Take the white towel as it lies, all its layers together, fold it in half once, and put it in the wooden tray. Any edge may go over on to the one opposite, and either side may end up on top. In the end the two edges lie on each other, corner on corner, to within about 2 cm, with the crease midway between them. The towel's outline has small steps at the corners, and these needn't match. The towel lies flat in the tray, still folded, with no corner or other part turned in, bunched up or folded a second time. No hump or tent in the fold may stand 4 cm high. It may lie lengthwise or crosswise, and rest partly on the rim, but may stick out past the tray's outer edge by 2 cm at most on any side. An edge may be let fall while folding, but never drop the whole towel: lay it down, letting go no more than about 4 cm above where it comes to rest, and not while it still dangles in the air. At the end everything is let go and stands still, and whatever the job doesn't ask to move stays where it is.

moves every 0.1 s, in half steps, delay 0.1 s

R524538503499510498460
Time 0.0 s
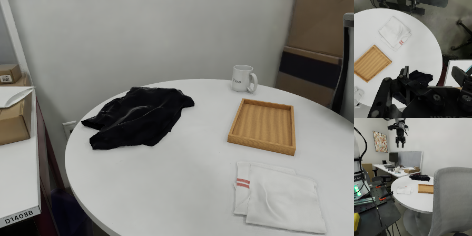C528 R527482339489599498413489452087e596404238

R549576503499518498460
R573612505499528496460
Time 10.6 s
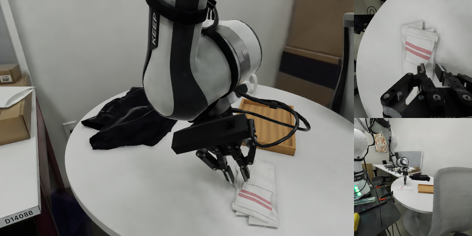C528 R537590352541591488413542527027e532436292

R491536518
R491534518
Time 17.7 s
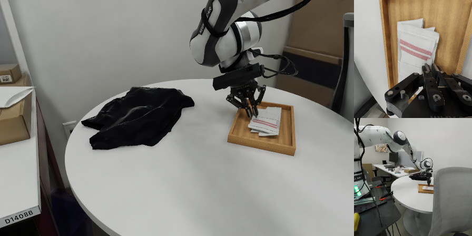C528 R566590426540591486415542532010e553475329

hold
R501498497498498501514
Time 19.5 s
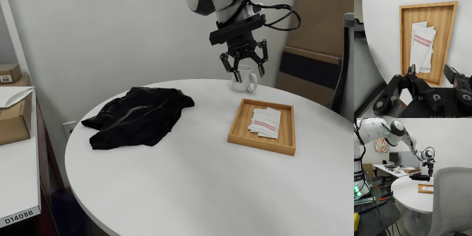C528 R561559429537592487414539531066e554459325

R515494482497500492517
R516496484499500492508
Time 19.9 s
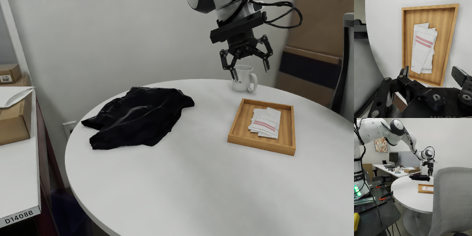C528 R562559428538591486414541531087e553458325

R504490492
R501492496
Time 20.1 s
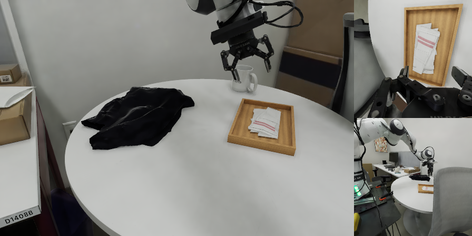C528 R562558427540591486414543530087e553458324

R501494497
hold
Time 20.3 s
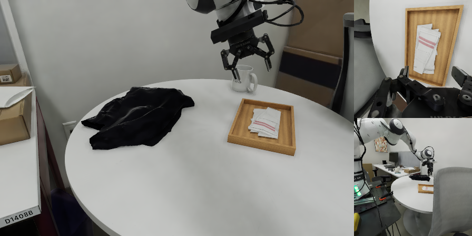C528 R562558427540590486415543530087e553457324

hold
R499504504
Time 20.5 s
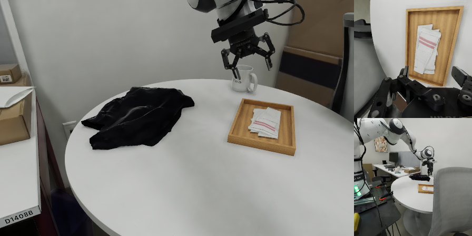C528 R563557427540590486415543530087e553456324

R499504504
R499504504
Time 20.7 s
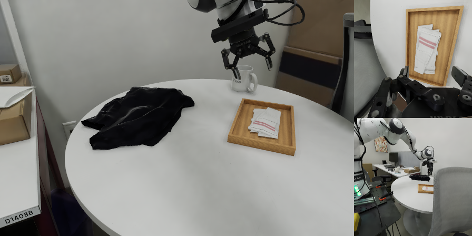C528 R563557426540590486415543530087e553456324

R499504504
R499504504
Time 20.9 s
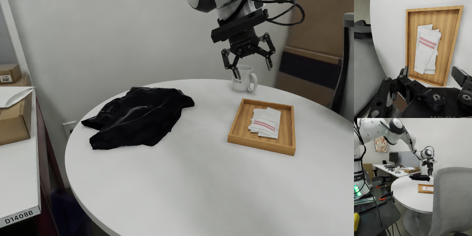C528 R563557426540590486415543531087e553456324

R499504504
R499504504
R499504504
R499504504
R499504504
R499504504
R499504504
R499504504
R499502504
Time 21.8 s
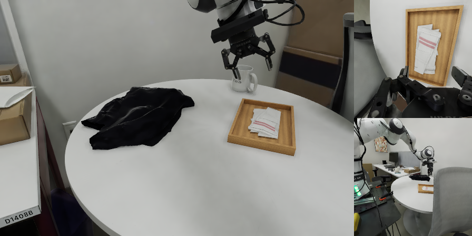C528 R563558427540590486415543531087e553456324

R499502503
hold
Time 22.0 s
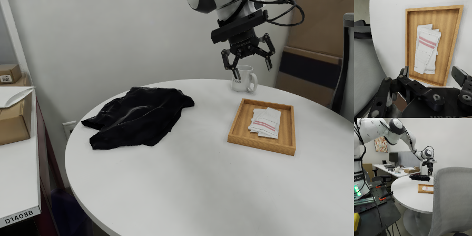C528 R563558427540590486415543531087e553456324

hold
hold
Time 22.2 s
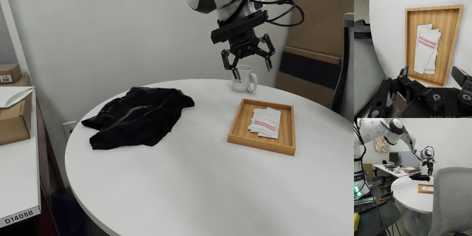C528 R563558427540590486415543531087e553457324

done
